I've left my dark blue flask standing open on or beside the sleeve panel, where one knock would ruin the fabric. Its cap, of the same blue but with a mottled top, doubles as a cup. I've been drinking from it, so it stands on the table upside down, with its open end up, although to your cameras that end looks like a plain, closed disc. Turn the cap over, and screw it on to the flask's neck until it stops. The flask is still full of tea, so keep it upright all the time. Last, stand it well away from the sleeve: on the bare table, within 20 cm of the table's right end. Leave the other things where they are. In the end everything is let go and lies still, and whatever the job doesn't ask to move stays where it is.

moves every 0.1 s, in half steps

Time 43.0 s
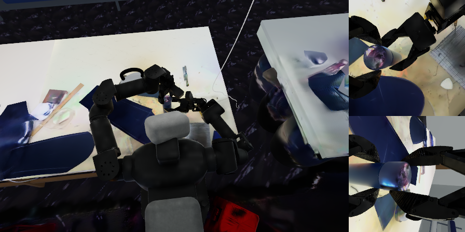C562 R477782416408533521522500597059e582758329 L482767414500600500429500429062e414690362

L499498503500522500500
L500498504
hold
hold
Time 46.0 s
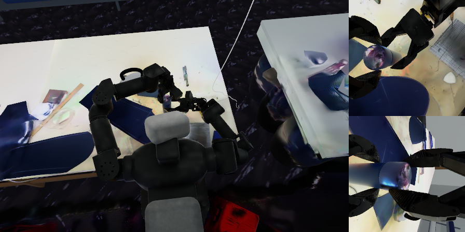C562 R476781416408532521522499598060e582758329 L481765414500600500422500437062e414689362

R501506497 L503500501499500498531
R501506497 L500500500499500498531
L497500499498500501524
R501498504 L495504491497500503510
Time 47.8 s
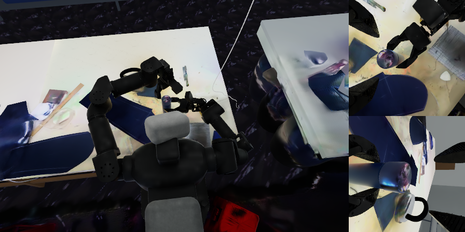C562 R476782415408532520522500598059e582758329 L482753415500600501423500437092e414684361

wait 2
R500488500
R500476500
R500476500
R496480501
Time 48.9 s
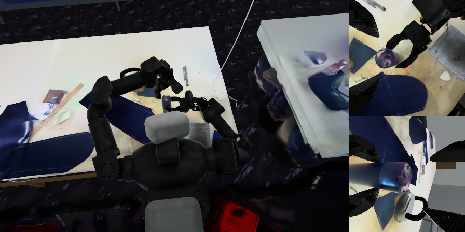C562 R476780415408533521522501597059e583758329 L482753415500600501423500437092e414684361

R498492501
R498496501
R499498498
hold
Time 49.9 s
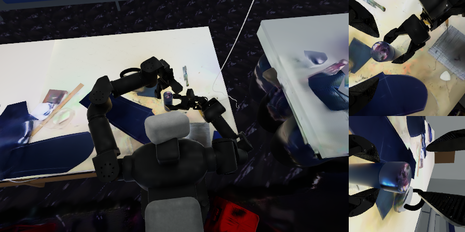C562 R481777424411531533534499594059e581759328 L482753415500600501423500437092e414684361

R636470659507572506490e475524473
R695474669504586505490e472528464
R748496645500592504490e469528458
R776516604496594501490e470526454
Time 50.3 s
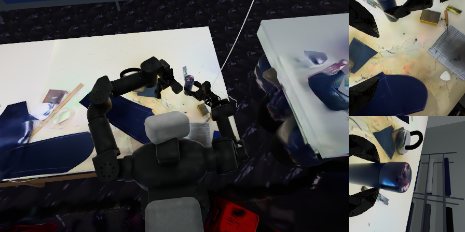C562 R515773453439528574577498564059e576764322 L482753415500600501423500437092e414684361

R770536555491586499490e473522457
R724538517491566499490e478516463
R642526498496540500490e487510477
R558512495498516501490e496504489
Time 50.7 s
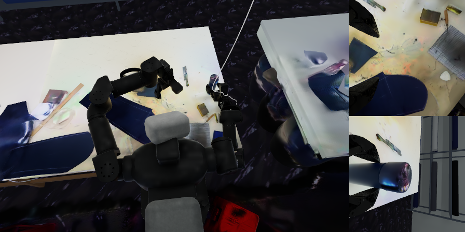C562 R561780460481533593598500520059e572767315 L482753415500600501423500437092e414684361

R510504498
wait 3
R501502502
R501504502
R500504500
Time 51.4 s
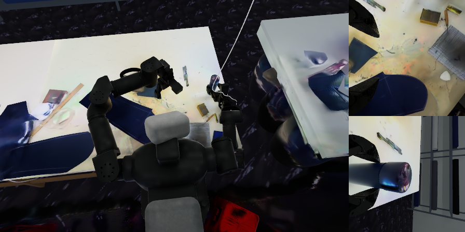C562 R562781460481533593598501520059e572767315 L482753415500600501423500437092e414684361

R500504500
R500506500e516494496
R499510498e518494497
R499510498
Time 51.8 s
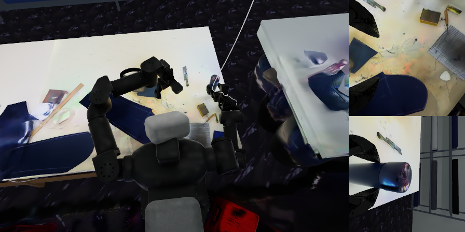C562 R562782460481532593598501520059e574767314 L482753415500600501423500437092e414684361

R497508499
hold
R500502500499500498534
R500502500499500498534
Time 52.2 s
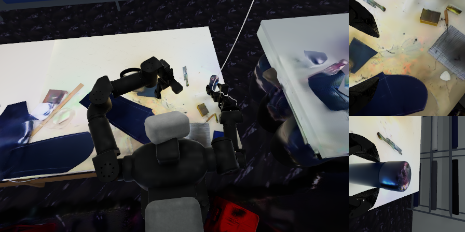C562 R561781460481532593598500520070e574767314 L482753415500600501423500437092e414684361

R500504500499500498530
R499508498498500501515
R501508497
R501506497
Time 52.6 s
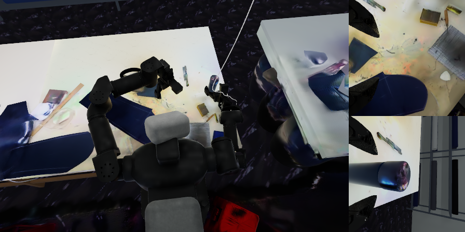C562 R561781460481532593598500520093e574767314 L482753415500600501423500437092e414684361

R499504498
hold
hold
R504498488e502502489
R511488460e505504462
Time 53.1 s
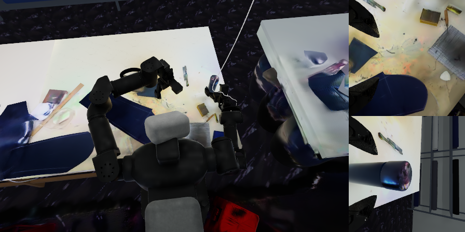C562 R562782459481533593598500520093e574767314 L482753415500600501423500437092e414684361

R518476429e511504432
R520468409e514500416
R517468413e514496418
R509476439e509494443
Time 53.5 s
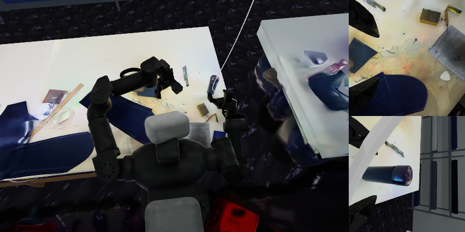C562 R565776442481533592598501520093e577767299 L482753415500600501423500437092e414684361

R505488473e503496473
R502496493
hold
hold
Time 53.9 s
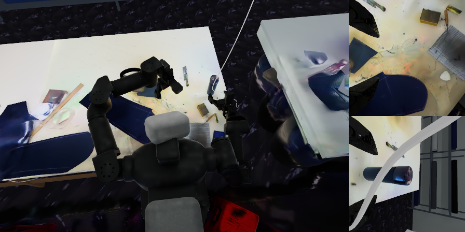C562 R565775440481533593598500520093e577766297 L482753415500600501423500437092e414684361

hold
hold
hold
hold
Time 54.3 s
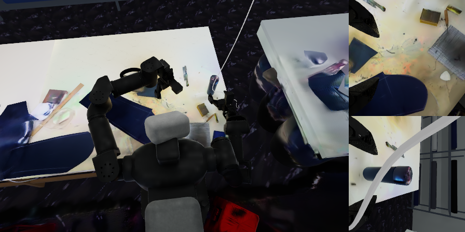C562 R565775440481533593598500520093e577766297 L482753415500600501423500437092e414684361

hold
hold
hold
hold
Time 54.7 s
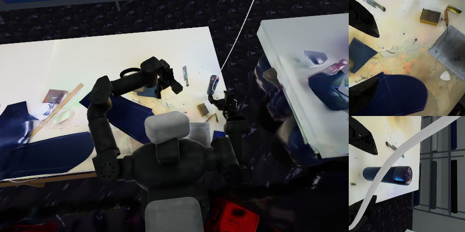C562 R565775440481533593598500520093e577766297 L482753415500600501423500437092e414684361

hold
hold
hold
hold
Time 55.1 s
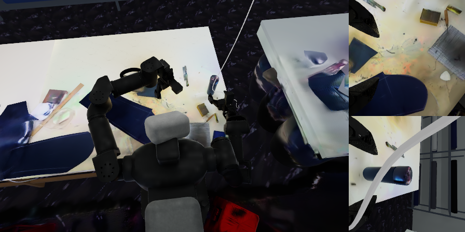C562 R565775440481533593598500520093e577766297 L482753415500600501423500437092e414684361

done
